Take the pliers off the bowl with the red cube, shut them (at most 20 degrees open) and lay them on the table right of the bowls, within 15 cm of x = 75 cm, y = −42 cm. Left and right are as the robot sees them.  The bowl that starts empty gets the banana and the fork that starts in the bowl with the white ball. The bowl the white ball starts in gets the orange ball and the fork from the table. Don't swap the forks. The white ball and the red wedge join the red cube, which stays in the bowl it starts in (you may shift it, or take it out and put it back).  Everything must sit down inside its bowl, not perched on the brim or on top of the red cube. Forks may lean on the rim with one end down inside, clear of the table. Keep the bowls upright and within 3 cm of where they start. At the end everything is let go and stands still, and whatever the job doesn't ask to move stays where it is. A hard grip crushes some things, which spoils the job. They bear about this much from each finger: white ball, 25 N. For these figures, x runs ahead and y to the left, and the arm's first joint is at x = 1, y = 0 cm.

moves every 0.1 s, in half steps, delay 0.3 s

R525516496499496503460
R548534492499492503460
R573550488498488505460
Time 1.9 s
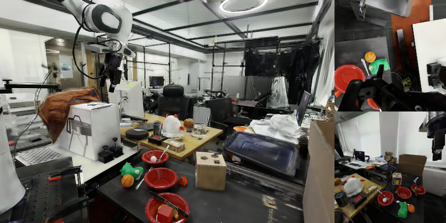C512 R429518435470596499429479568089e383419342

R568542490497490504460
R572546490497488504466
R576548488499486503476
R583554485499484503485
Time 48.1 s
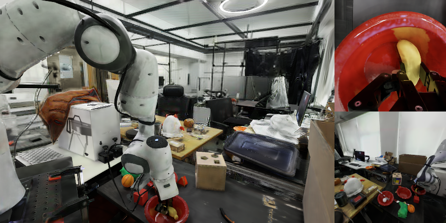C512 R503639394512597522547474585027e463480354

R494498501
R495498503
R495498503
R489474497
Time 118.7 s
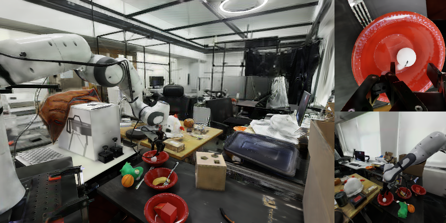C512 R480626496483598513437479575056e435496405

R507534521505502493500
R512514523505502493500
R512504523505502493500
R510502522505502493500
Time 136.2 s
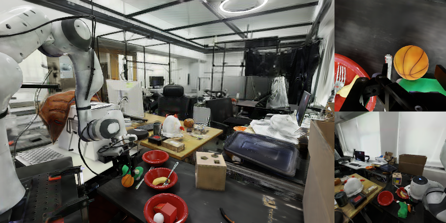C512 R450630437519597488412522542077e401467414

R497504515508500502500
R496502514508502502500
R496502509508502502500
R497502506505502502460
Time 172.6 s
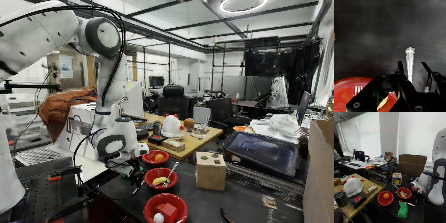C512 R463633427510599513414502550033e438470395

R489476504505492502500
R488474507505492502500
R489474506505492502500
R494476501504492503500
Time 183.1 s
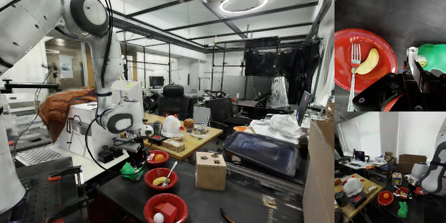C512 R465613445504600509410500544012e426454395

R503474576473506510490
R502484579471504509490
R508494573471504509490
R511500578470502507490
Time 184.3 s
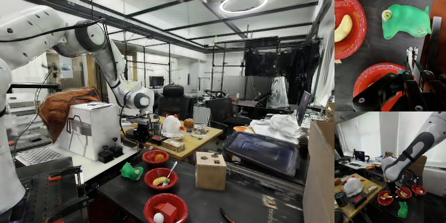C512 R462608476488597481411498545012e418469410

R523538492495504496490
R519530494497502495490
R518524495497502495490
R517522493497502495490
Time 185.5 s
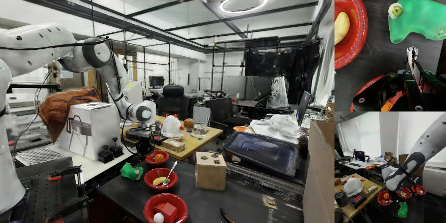C512 R465624473488597477411500545012e420482413

R511504496
R505504497
hold
hold
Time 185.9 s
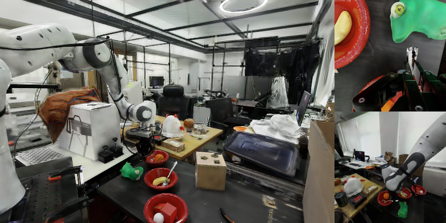C512 R466624473490597477411501545012e420483413

R496500502
hold
hold
hold
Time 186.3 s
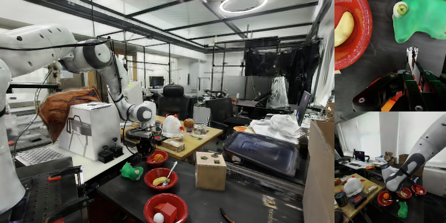C512 R467625472491597477411503546012e421483413

hold
hold
R500500500500500500514
R500500500500500500507
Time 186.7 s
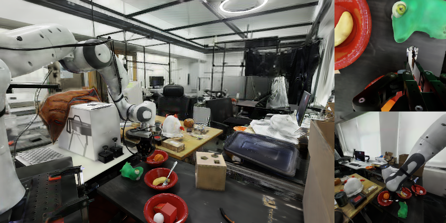C512 R466625473491597477411502546012e421483413

R500500500500500500507
hold
hold
hold
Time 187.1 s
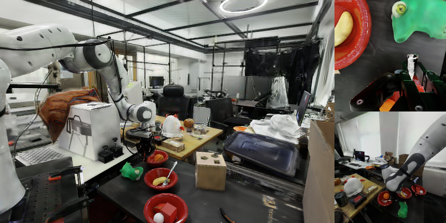C512 R466625473491597477411502546019e421483413

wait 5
R497472499
R496444497
R516420491
R534402479500502500500
R551416452500502500500
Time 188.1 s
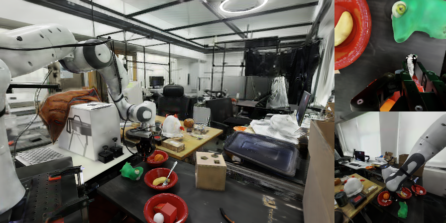C512 R466625473491597477411502546019e421483413

R562440425501502502500
R564464408
R543480424499498503500
R541486430502498499540
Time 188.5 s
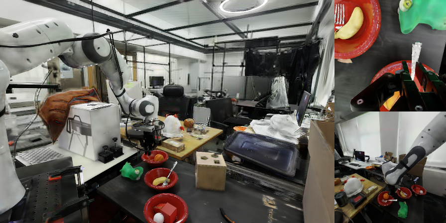C512 R473616474492598480412503548019e422478410

R543486433504498498540
R550484429504498498540
R540480440504496498540
R545480437504498500540
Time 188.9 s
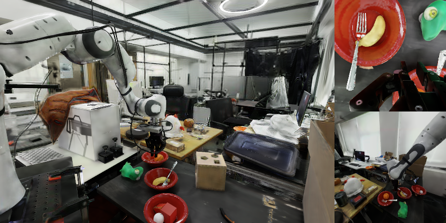C512 R483614464492598481413502550027e427475406

R548480433504498500537
R554482427504498500528
R540482440504498498519
R543482438504498498510
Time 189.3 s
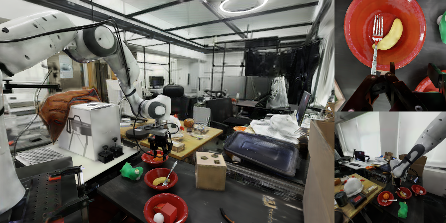C512 R491615457493598483414502550062e431473403

R545482437504498498500
R553482430506498499500
R540482440
R543482438504498500500
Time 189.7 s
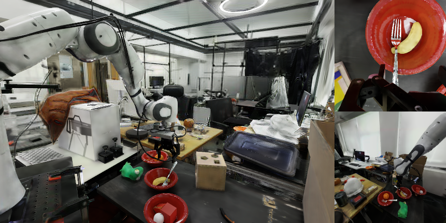C512 R500615449494599485414503552085e435473400

R545482437506498499500
R550484434506498499500
R538484445504498500500
R541486441505498502500
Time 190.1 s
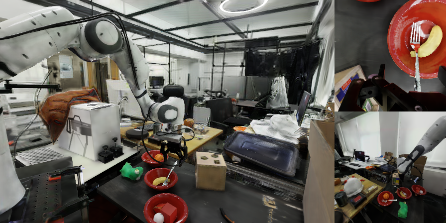C512 R509615440495599487415503552085e439473396

R543488440507498501500
R552488437508498498500
R541490450507498501500
R543492449507500501500
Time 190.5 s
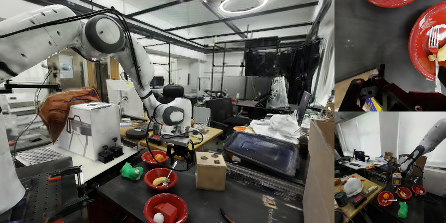C512 R518615432496599488415503553085e443473392

R546494450509500500500
R555494447511500499500
R544496460509498500500
R548500458509500500500
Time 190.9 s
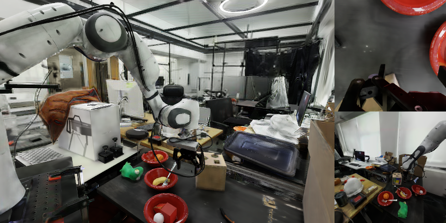C512 R526614422498599490416503553085e447473387

R554502457509500500500
R563506452511500499500
R551506463509498500500
R554508461511500499500
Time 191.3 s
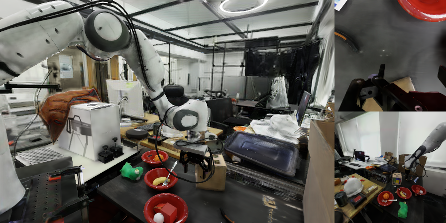C512 R533613413499600492416503554085e450473382

R558508459511500499500
R565508453511500499500
R553506464509498500500
R556508460509498500500
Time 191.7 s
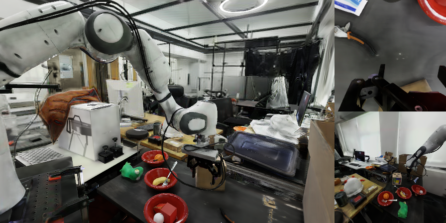C512 R542614405500600494417503555085e454476378

R556508460510498501500
R562506455510500501500
R549506464510500501500
R551506461509498504500
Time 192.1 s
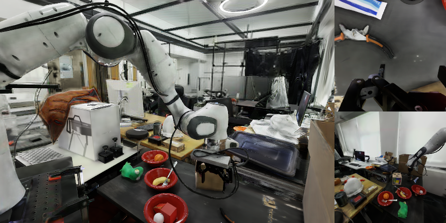C512 R552614396502600497418504556085e458480372

R553506460509498504500
R557506458511498503500
R548506467510498501500
R541508471509498504500
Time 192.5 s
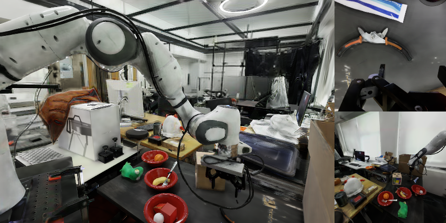C512 R559615389504600499418504558085e460483367

R531510478509498504500
R527508483509496504500
R523508488508496502500
R518506490506496503500
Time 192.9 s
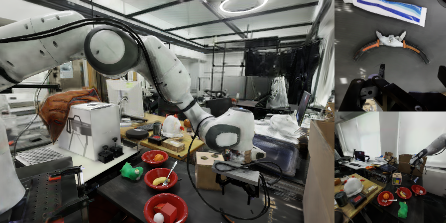C512 R567615381505600501419503559085e463489362

R511504496506496503500
R509504500507496505500
R507504501507496505500
R509502500507496505500
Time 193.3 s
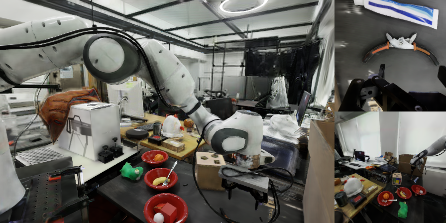C512 R571616376506600502420503559085e464493359

R509502500506496503500
R505502504506496503500
R499502510505494504500
R495502512506494506500
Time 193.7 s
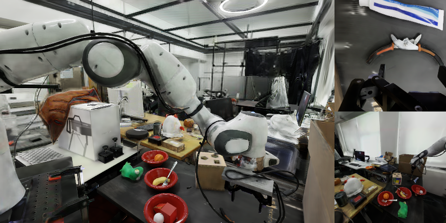C512 R573617374506600503420503560085e465495358

R494500515506494506500
R493500513506496506500
R493500513505496504500
R494500510504496503500
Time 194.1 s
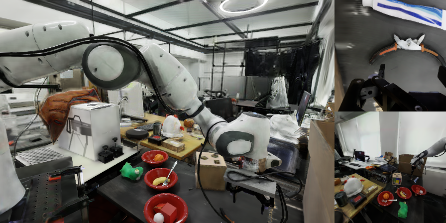C512 R574617374506600503420503560085e465496357

R497500506
R497500504
hold
hold
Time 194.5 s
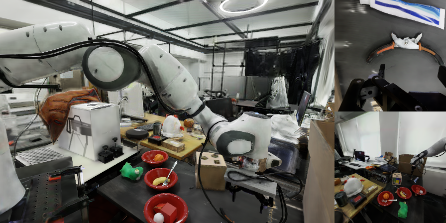C512 R573617375504600505419500558085e465497357

hold
R496528489
R492554477
R493560474
R498576471
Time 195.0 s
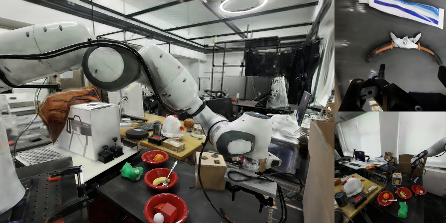C512 R573617375504600506418500558085e465497357

R504576473500498496500
R509570479502498495500
R514564488501500493500
R518554495502500492500
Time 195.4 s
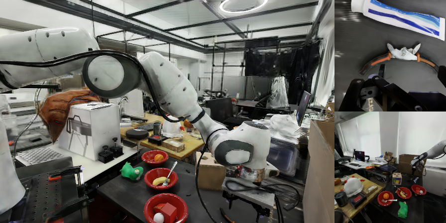C512 R570625372501600505418498558085e465502356

R520546498502500492500
R521538500502500492500
R518530499501502493500
R514524497502502495500
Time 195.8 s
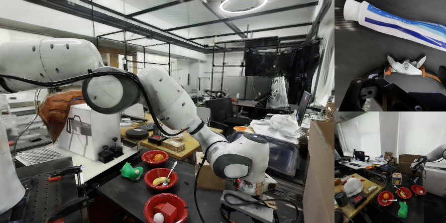C512 R568635370500600505418498557085e465511355

R510520497
R506518494
R504518495
R504514495
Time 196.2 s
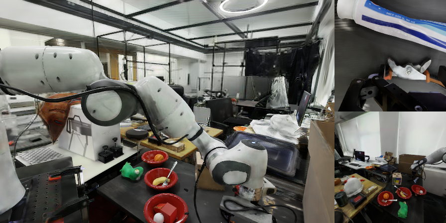C512 R569640371502600505417499556085e464517355

R507510496
R507506496
R509502495
R507500496
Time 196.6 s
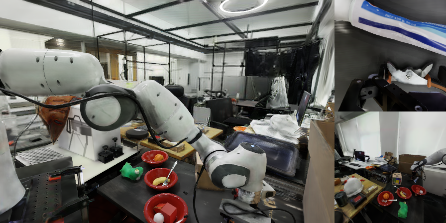C512 R569642371502600505417498556085e463519354

R507500496
R507500496
R507500496
R507500496
R505500497
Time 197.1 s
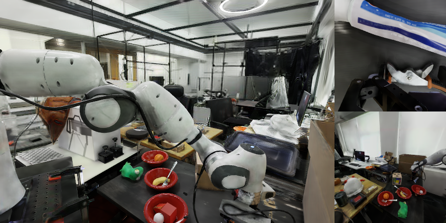C512 R569642371502600506418498557085e463520354

hold
hold
hold
hold
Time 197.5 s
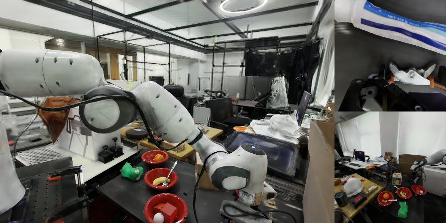C512 R570642370503600506418499557085e463520354

hold
R499502498
R500504500
R498504501
hold
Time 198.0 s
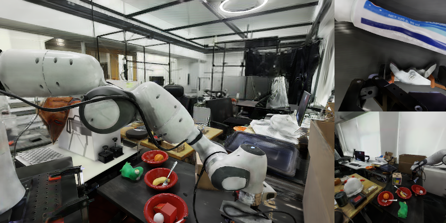C512 R570642370503600506418499557085e463520354

hold
hold
hold
R503500501499500498484
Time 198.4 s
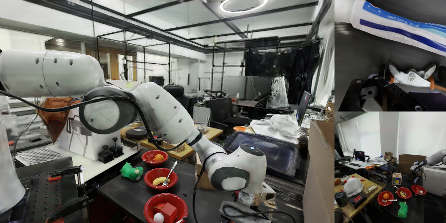C512 R569643370503600506418499557085e463520354

R503500501499500498484
R501500502500500500488
hold
hold
hold
